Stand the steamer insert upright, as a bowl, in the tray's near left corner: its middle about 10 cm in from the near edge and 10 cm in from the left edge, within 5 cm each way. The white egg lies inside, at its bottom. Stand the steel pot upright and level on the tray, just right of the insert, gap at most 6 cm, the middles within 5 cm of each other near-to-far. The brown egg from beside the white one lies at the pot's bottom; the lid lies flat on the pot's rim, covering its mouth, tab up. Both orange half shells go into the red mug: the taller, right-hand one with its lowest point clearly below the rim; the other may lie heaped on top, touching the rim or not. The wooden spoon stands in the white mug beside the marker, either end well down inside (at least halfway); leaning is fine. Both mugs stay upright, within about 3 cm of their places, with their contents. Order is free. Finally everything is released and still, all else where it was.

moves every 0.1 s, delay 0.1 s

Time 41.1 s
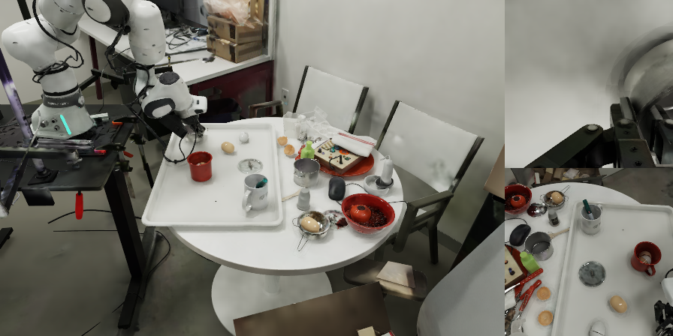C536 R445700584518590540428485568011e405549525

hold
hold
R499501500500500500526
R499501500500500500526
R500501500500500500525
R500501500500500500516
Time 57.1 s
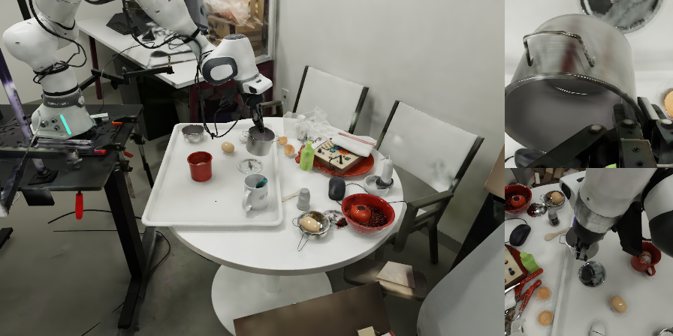C536 R507668538525597496511501599007e398537533

R456487522496527502494
R456490521496527501494
R456492520495527500494
R456494519495527499494
R456495519494527499494
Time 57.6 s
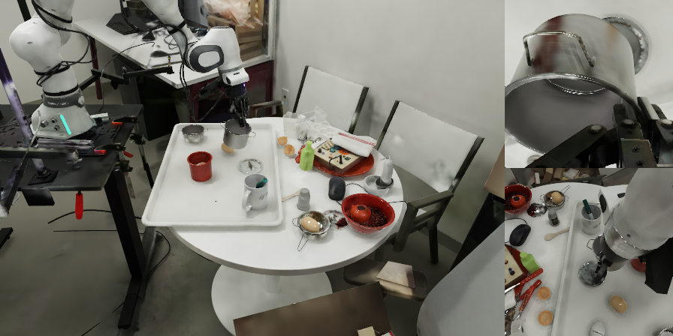C536 R490666544519597484545506589007e392527546

R456497520494526499494
R456499520494526499494
R470497514495518499494
R471499513494518498494e486493528
R469500513493520498494e486494529
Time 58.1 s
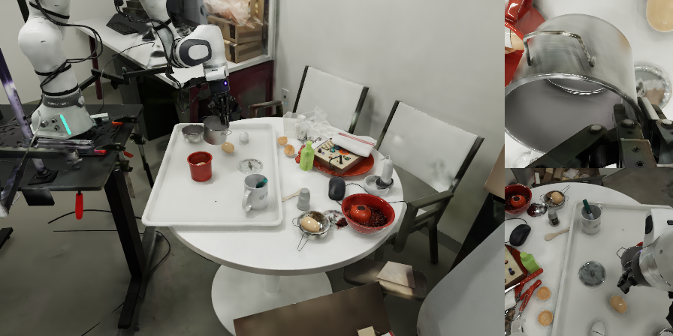C536 R474668550514596475570508571007e386523557

R476500511494515499494
R473503515493516498494
R471505515493518497494
R477503512493515497494
R475508513493515497494
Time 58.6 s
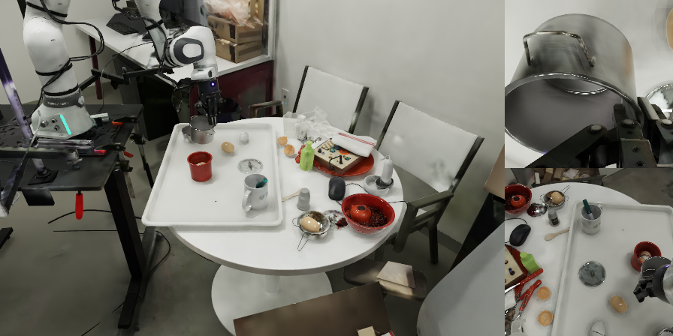C536 R463671554510594467584510554007e383522563

R474511513492517497494
R478511512492515497494
R480520512492515496494
R483527511491515495494
R487530509491514496494
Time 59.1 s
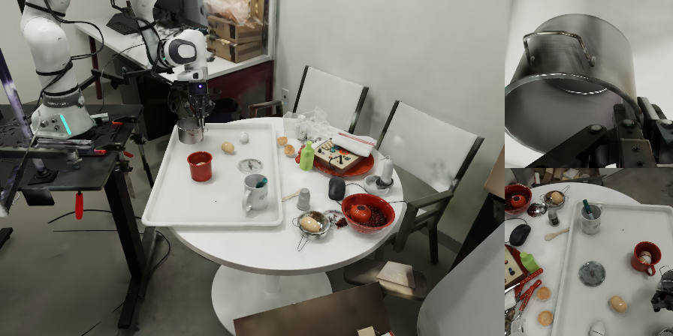C536 R450676558505592461594509534007e381522570

R494532506491511496494
R502531505492508497494
R509528504494506497494
R515521504495503497494
R517519506497501498494
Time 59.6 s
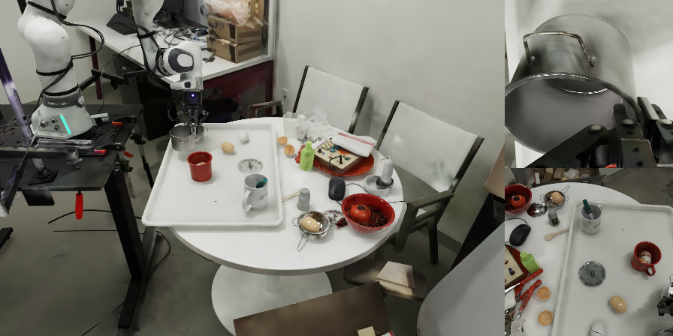C536 R443687558501589454598508519007e384529578

R518517507498500498494
R517517508
R516516509
R516516509
R515515509
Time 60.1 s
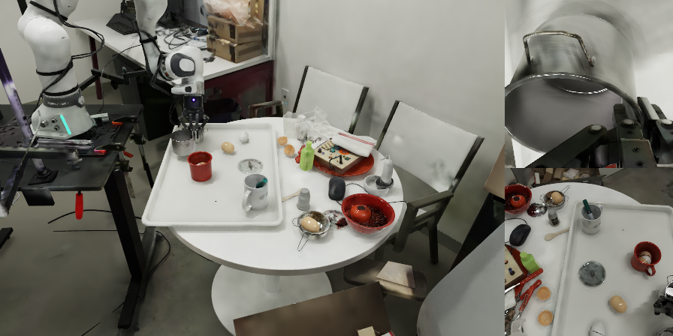C536 R443690558501588453598508518007e386532580

R515515509
R515515510
R515513510
R515511510
R514509510
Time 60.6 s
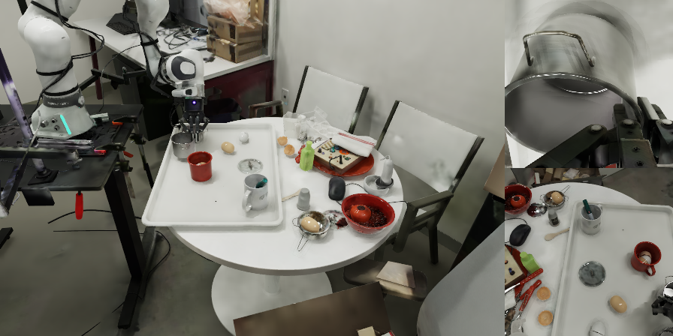C536 R444692557501588453598508518007e388534582

R514508510
R512507509
R508506507
R504503504
hold
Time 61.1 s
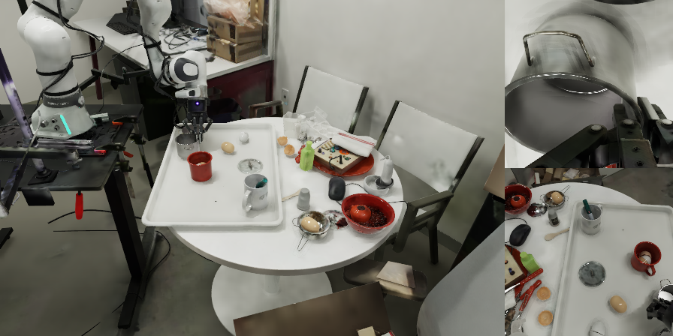C536 R447695560503588452598507518007e388537584

hold
R499497498
R499497498
R499497498
R499497498
R499497498
R499497498
R499497498
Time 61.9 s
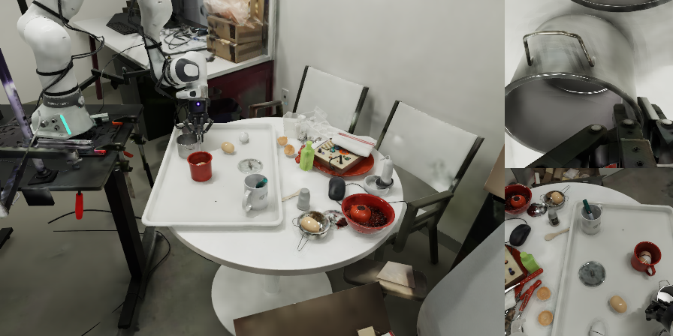C536 R447695560503588452598507519007e389538585

R498497498
R498497499
R498497500
R498498500
R497498500
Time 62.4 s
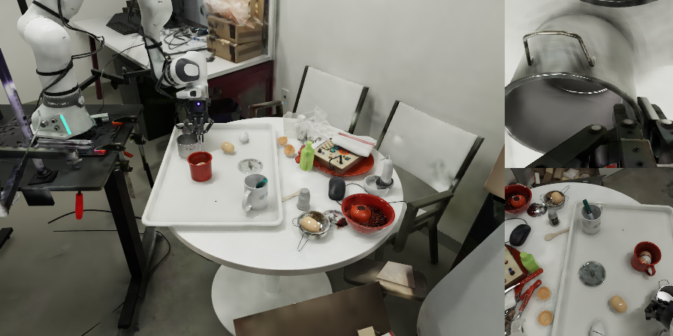C536 R448695560503588453598507519007e389538584

R497499499
R497500499
hold
hold
hold
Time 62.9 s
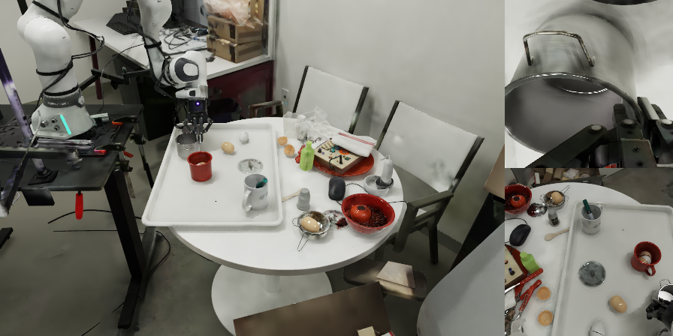C536 R447695560503588452598507519007e389537584

hold
hold
R501500501499500500530
R501500501499500500530
R501500501500500500529
R501501502500500500525
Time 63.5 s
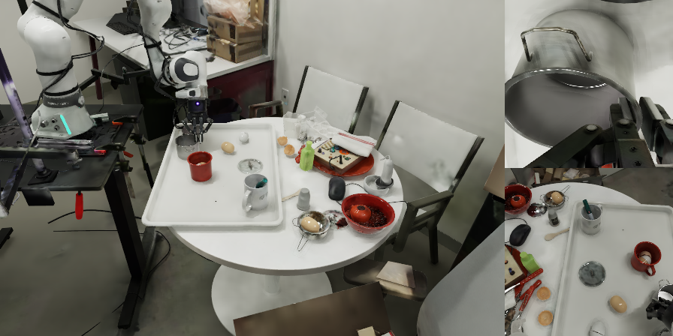C536 R447694560502588452598507518021e388537584

R501501501500499500516
R501501501500499500506
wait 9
R501490503
R500479506
R505471507503497501500
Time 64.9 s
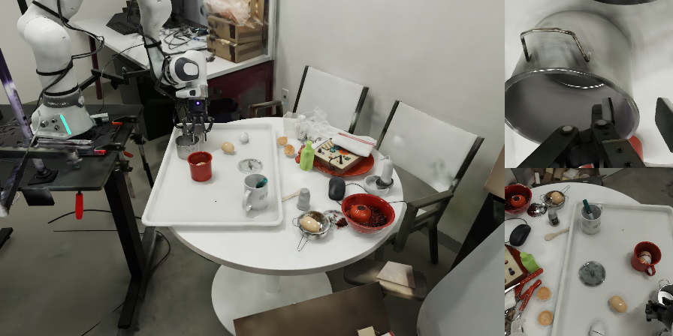C536 R448694561503588453598507519036e388536583

R509465507505494504500
R516469504509490507500
R520476500513487509500
R523485497515485509500
R527491496516484509500
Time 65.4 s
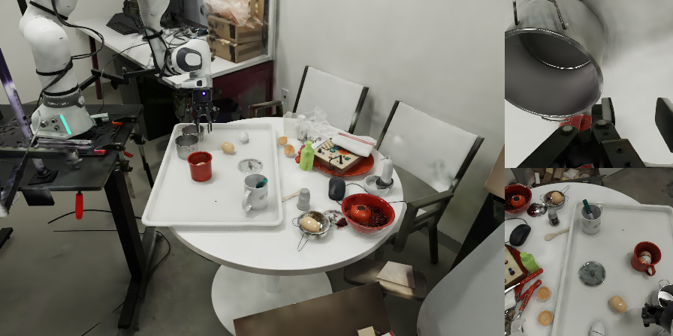C536 R454685564504592460594511533036e387530576

R528496499517483508500
R530499502518483507500
R531502503518483505500
R532503504518482504500
R531506503517484503500
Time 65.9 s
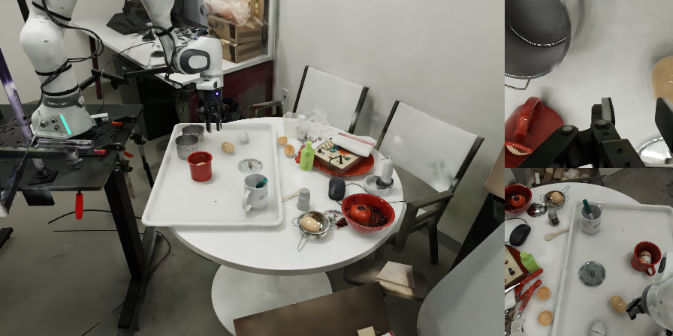C536 R464682562501598479582512556036e392529560

R529510503515486502500
R526513503512489501500
R520515504510492501500
R515517505508495501500
R511518505506497500500
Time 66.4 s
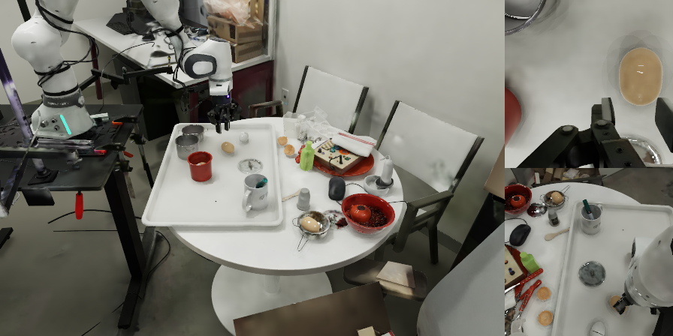C536 R473683562500600494570504571036e396532549

R508518504505498500500
R508518504504499500500
R508517503504499500500
R508517502505500499500
R507514502504501499500
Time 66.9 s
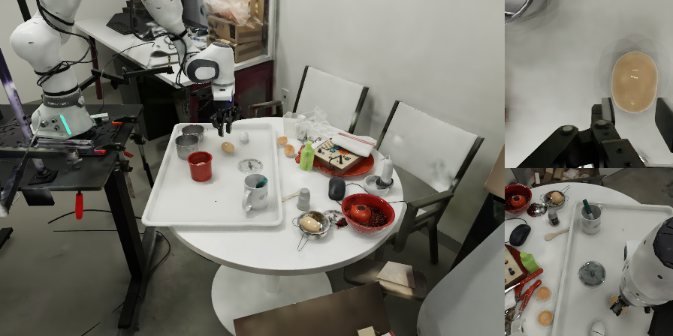C536 R474686563499600496567504574036e399535547

R506511501504501499500
R505509501503502499500
R505507502503502499500
R505507502503502499500
R505507502503502499500
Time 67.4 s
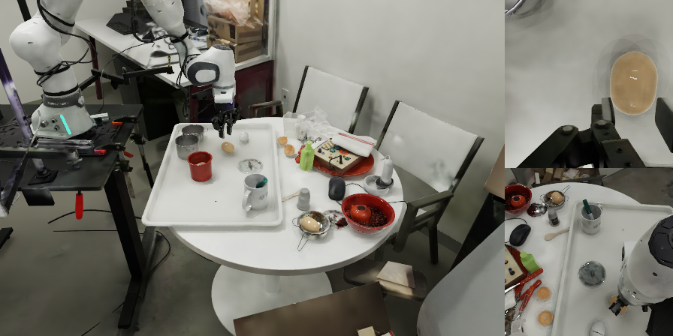C536 R474688563499600497567502575036e400536547

R504506501
R503505500
R501503500
hold
hold
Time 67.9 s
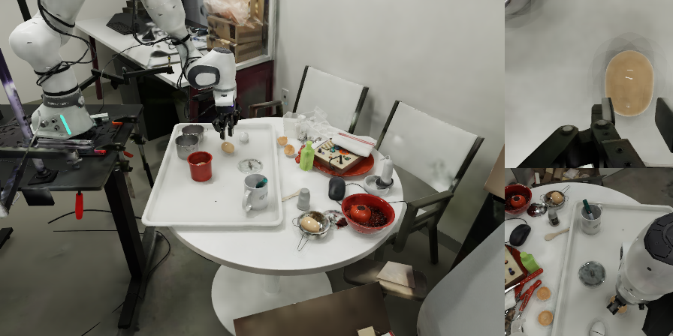C536 R475690563500600500568500573036e401538546

R500498501
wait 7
R499499499
hold
hold
hold
hold
hold
R498509501499496501528
R498519503499493501528
